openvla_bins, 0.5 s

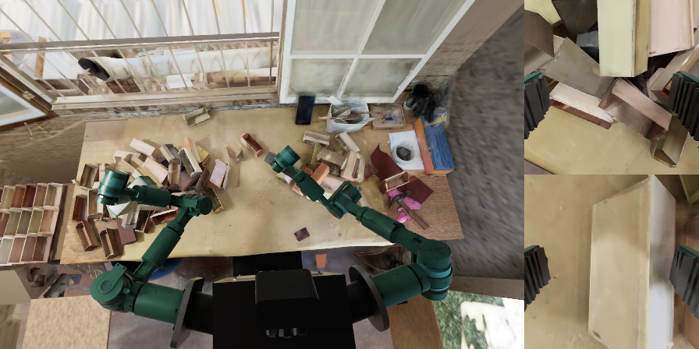R 117 -44 1264, 23 -6 97, 83 53 -16, 80. L -456 75 1069, -4 1 100, 70 -71 3, 80. Camera 1250, 0 -31 -95

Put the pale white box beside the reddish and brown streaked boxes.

128 144 122 127 128 128 254 128 128 128 128 128 128 255
